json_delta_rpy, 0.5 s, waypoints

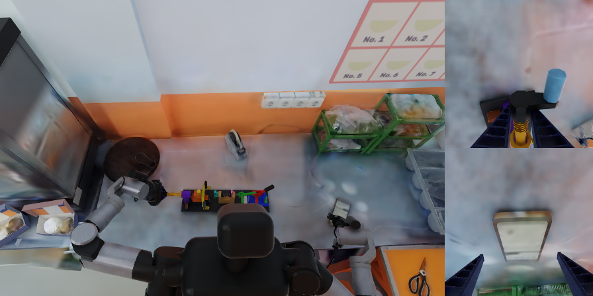R 230 -575 56, 39 -27 -88, 54 84 -2, 90. L 390 314 99, 25 -23 -94, 96 -5 27, 24. Camera -100 49 1320, 53 -3 -85, -5 -100 1

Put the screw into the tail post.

{"right": {"position": {"x": -0.1, "y": -0.2, "z": 0.0}, "grip": 0.88}, "left": {"position": {"x": -0.9, "y": -10.9, "z": -0.5}, "rotation": {"roll": 0.0, "pitch": 0.0, "yaw": -0.1}, "grip": 0.00}}
